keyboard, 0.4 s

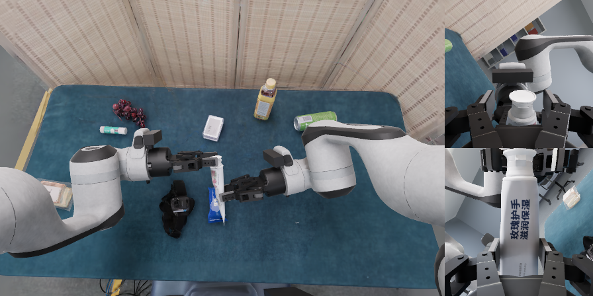R 4 665 147, -97 -2 -24, -15 82 55, 42. L -28 615 224, 100 0 6, 3 -84 -54, 56. Camera 880, 0 92 38, 100 0 0

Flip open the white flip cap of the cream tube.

R> x40 L> x40
